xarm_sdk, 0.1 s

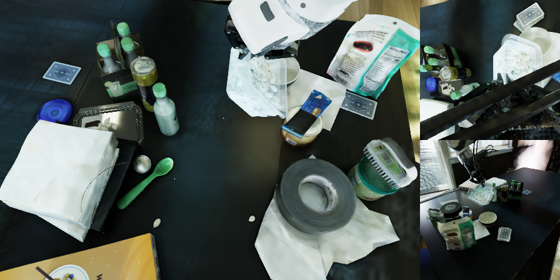R 622 18 219, -41 -22 -88, 12 95 -30, 9. Camera 999 -49 594, -46 0 -89, 0 100 0
arm.set_servo_cartesian([622.1, 17.7, 219.1, -161.5, -21.0, 165.9])
arm.set_gripper_position(87)

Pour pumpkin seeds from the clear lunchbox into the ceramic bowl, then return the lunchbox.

arm.set_servo_cartesian([616.4, 44.8, 224.7, -151.0, -19.9, 178.9])
arm.set_gripper_position(2)
